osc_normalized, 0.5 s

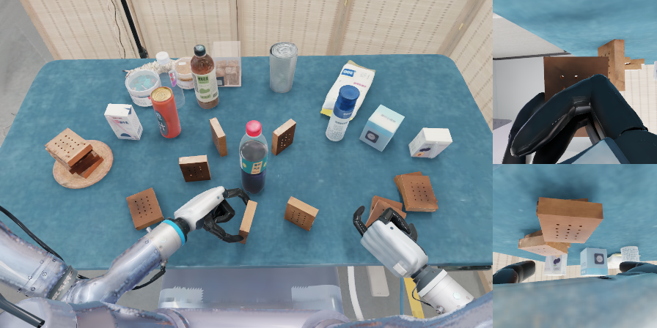R 268 -284 90, 74 -33 -58, 40 91 0, 89, tips -15 79 132, -22 154 139, -27 79 86, -39 82 70, -56 79 65. L 251 18 87, -21 -90 -37, 97 -24 3, 65, tips 11 88 124, 28 143 140, 30 80 88, 41 82 68, 57 79 64. Camera -3 -5 712, 54 3 -84, 3 -100 -2

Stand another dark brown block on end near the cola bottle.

[-0.026, -0.040, -0.092, -0.077, -0.113, -0.028, -0.87, 0.000, 0.000, 0.000, 0.000, 0.000, 0.000, 0.000, 0.000, 0.000, 0.000, 0.000, 0.000, 0.000, 0.000, 0.000, -0.033, -0.093, -0.098, -0.144, 0.083, 0.076, 0.61, 0.000, 0.000, 0.000, 0.000, 0.000, 0.000, 0.000, 0.000, 0.000, 0.000, 0.000, 0.000, 0.000, 0.000, 0.000]
